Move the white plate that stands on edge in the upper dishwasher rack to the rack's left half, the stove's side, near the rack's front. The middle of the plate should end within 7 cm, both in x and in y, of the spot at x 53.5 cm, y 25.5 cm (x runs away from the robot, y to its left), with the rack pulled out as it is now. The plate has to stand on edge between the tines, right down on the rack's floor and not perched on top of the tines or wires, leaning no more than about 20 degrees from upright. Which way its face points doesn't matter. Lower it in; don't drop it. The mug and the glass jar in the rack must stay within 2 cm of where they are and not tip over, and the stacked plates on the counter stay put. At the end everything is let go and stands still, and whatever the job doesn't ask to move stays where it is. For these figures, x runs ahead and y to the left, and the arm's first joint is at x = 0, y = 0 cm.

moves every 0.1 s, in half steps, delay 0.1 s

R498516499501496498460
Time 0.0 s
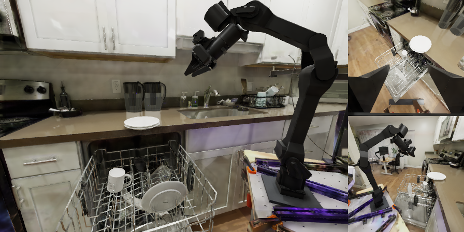C513 R514494388431567529540501592086

R496532495500492496460
R492568490499484490475
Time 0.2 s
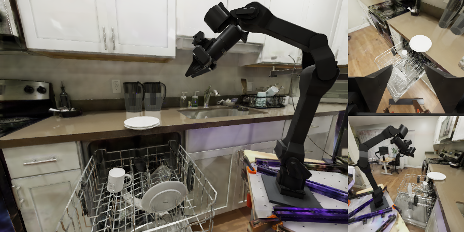C513 R514496388432567529539501592061

R489592487500476488500
R485622486500470484510
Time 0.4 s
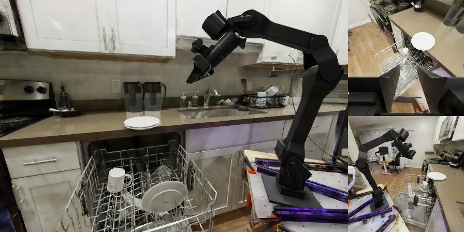C513 R513504387433570524534500594042

R483634482502466482500
R484640483502464482500
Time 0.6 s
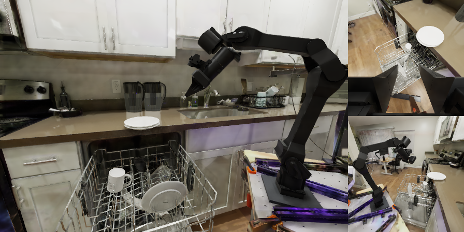C513 R512517386435574517523498597046

R485640482502464482500
R483640482502466482500
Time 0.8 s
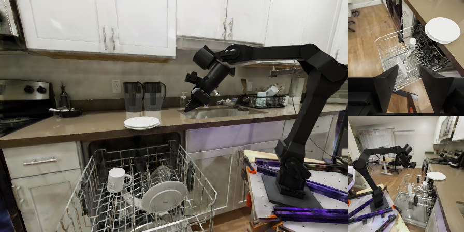C513 R511531384438578509511497599045

R483642482502466482500
R483640482502464482500
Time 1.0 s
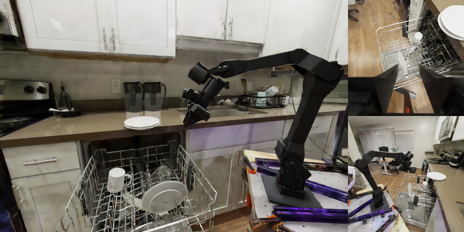C513 R509545382442582502499497600045

R485640482500464481500
R485636482500466481500
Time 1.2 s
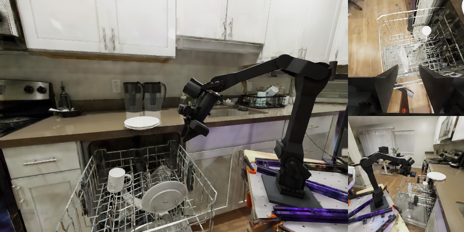C513 R508559380448585495486497599045

R483634482502466482500
R478612486502476489500
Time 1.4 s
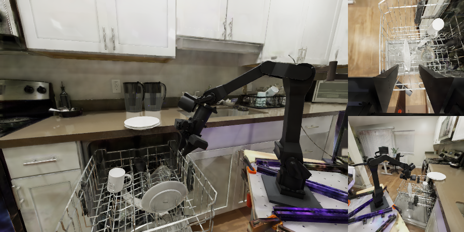C513 R507573379455588489475499597045

R475590487500488493500
R477556491
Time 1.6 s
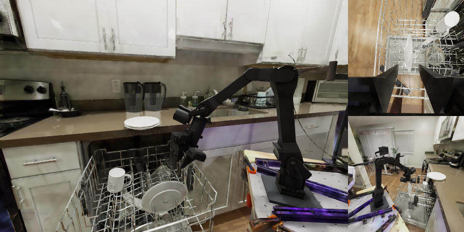C513 R505584377459590486467500594045

R484536492
R491516499
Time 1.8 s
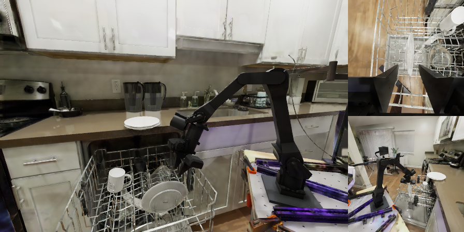C513 R503589376460590485466500594045

R498506499
hold
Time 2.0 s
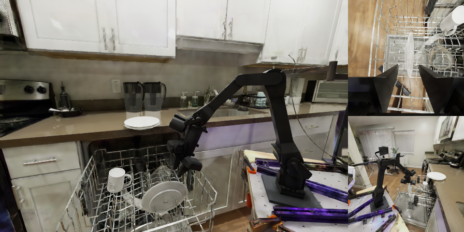C513 R502591376460590485466500594045

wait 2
R496508495501498503500
R494518491
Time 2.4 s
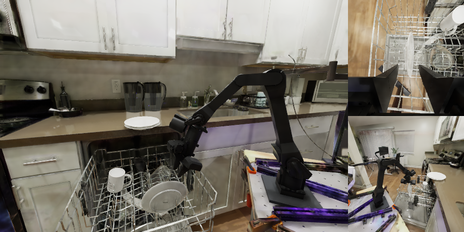C513 R502591376460590485466500594045

R489538487
R483550482
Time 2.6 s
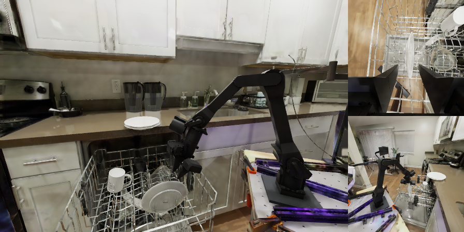C513 R502593375459590485466500594045

R478552486
R477548491
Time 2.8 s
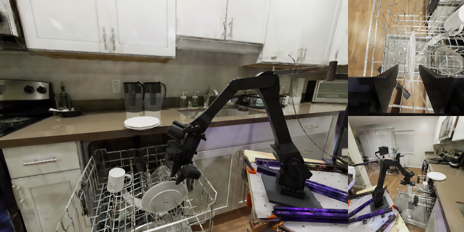C513 R500599373459590485465500594045

R480536495
R484530495
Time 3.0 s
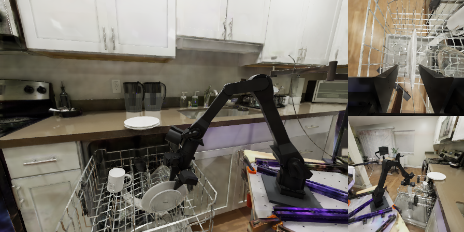C513 R498603372459590485466500594045

R489518495
R492512498
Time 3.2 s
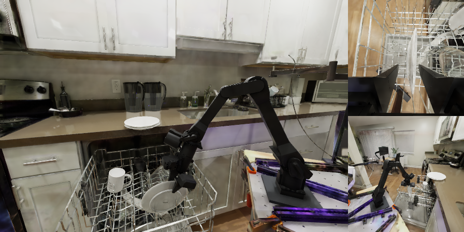C513 R497606372459590485465500594045

R496504500
hold
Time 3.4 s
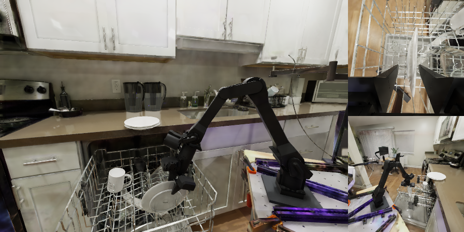C513 R496607372459590485465500594045

hold
hold
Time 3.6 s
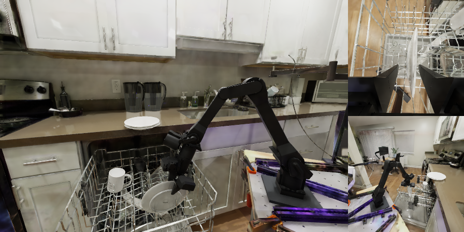C513 R496607372459590485465500594045

R497500501500498500460
R497500501500498500460
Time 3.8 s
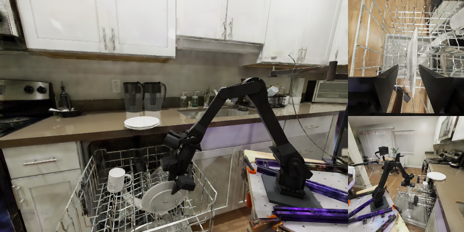C513 R496607372459590485466500594038

R498498499501498503469
R501500498500500500491
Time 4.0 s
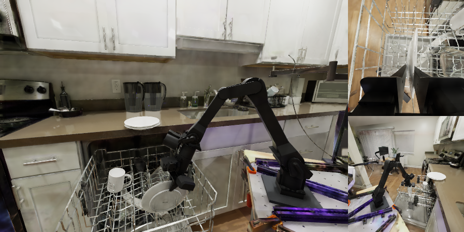C513 R496607372459590485465500594009

R502500501500500500493
R499500502500500500493
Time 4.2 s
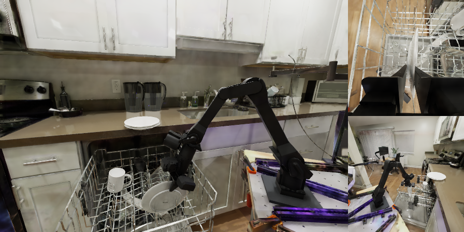C513 R496607371459590485465500594008

R500500500500500500493
R500492500
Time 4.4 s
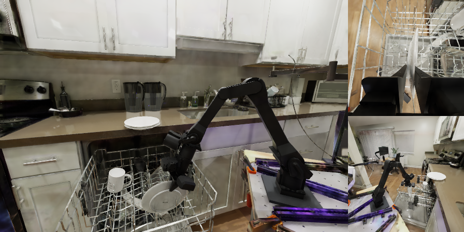C513 R496607371459590484465500594008

R502484497
R502466492
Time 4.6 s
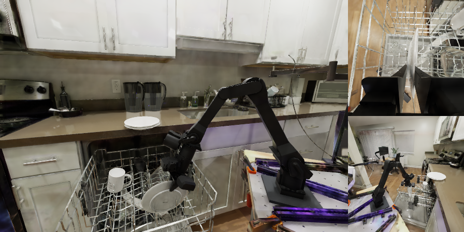C513 R496607371460590485465500594008

R501450491
R501430487
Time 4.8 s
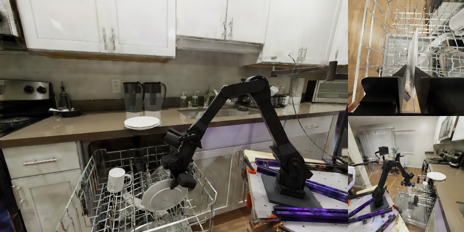C513 R497603371460590485465500594008

R500414484
R503396480
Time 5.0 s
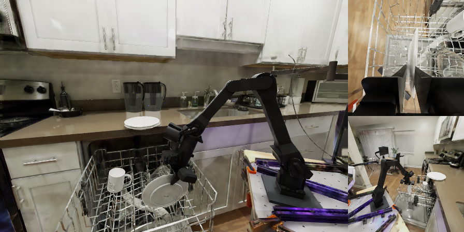C513 R497596370460590485465500594008

R504388479
R476406462
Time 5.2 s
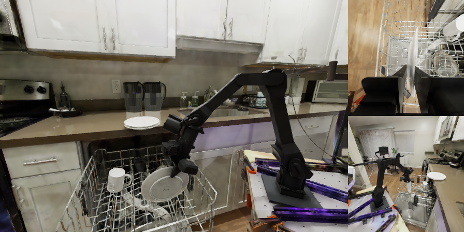C513 R497586368460590485465500594008

R449428450496498502493
R424460437492498502493
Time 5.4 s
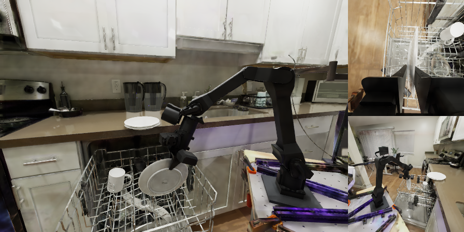C513 R494577364460590485465500594008

R410482433491498499493
R403492432493498500493
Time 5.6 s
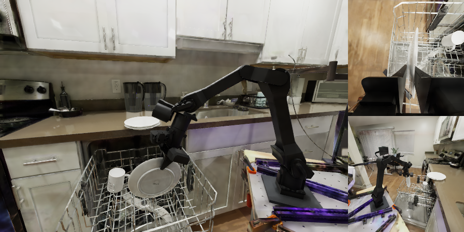C513 R486574358460590483464502593008

R403490429492496502493
R409496435492498502493
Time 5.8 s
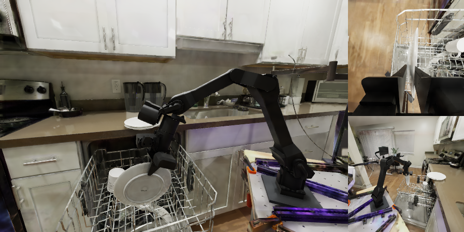C513 R477575351461590480463504593008

R413500442493498500493
R428510456
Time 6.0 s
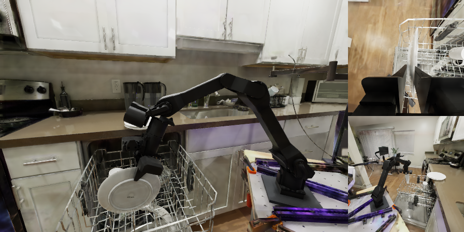C513 R467575345461589478463506593008

R443518470
R465520481
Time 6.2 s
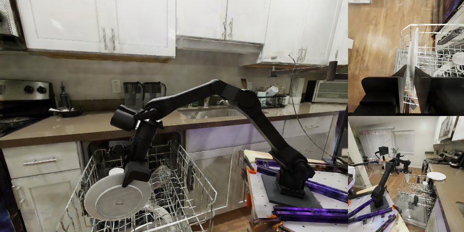C513 R461577340461589477462508592008

R477512488
R487502494
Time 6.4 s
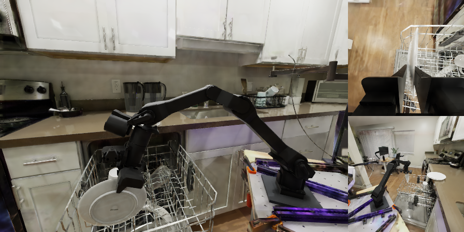C513 R458580339462589477462508592008

R495496497
R498494499
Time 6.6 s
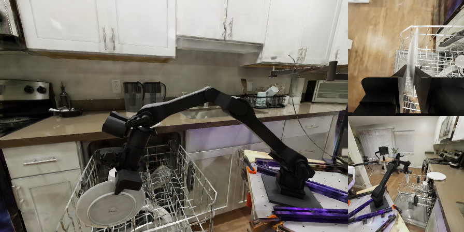C513 R457581339462589477462508592008

R498494499
R498494499
R498494499
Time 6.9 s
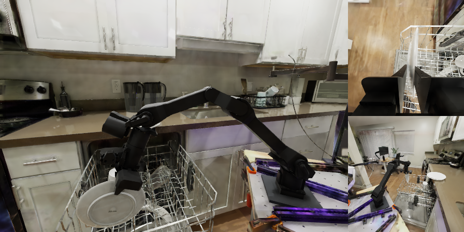C513 R457581339462589477462508592008

hold
hold
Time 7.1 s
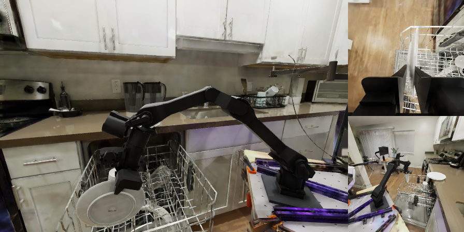C513 R457580339461589477462508592008

hold
R497508501
R493518503498500499493
R488536504497500498493
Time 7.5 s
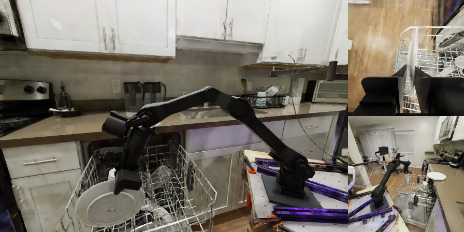C513 R456581339461589476462508592008

R486552508
R488562509
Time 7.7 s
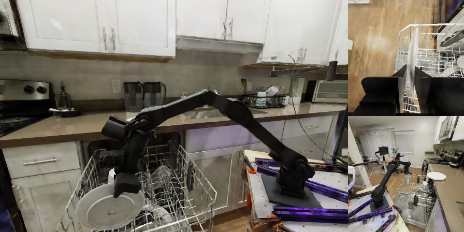C513 R455585339462589475462509592008

R489560510
R493556507
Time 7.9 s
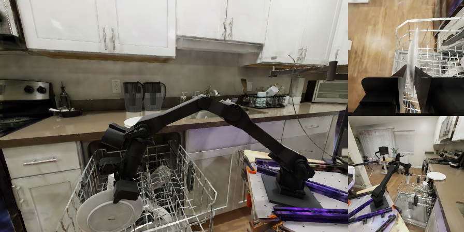C513 R454591340462589475463510592008

R496550507
R497542505
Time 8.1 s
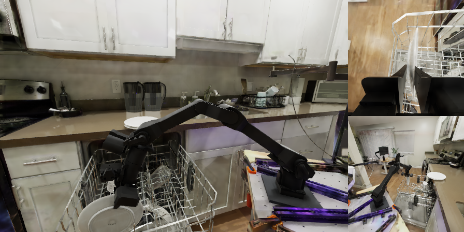C513 R454597341462589475463510592008

R498538503
R497528501
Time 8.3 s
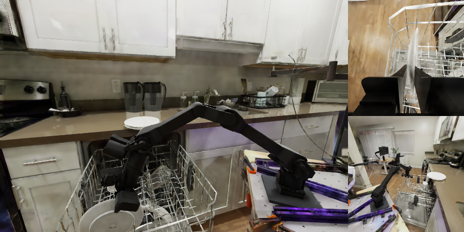C513 R454601342462589475463510592008

R497522501
R498516499
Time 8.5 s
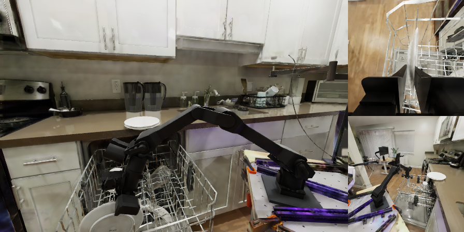C513 R454603342462589475463510592008

R500512500
R500506500
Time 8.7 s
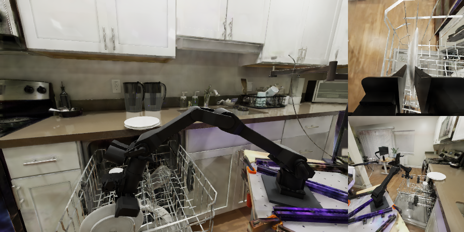C513 R454605342462589475463510592008

hold
hold
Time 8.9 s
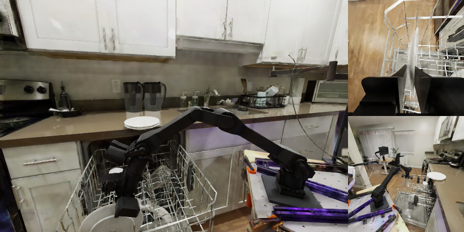C513 R453605342462589475463510592008

hold
R502502501498500499539
R502502501499500497539
R503494502500500500533
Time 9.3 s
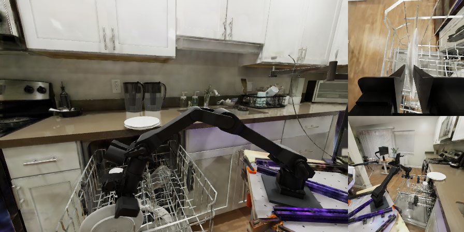C513 R453605342462589475463510592024

R508486502500500500511
R517472510
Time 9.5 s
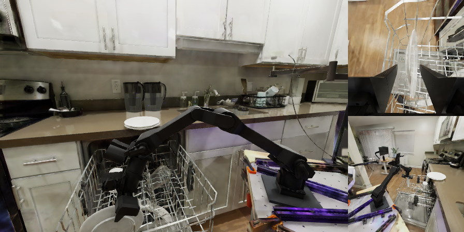C513 R454604342461589475463510592048

R524458515
R531440519
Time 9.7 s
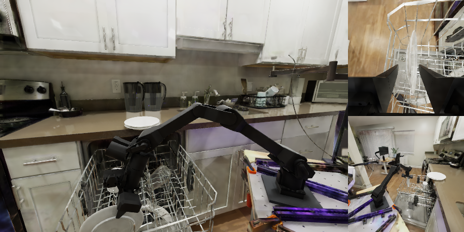C513 R455600343461589475463510592045

R535424519
R533418515
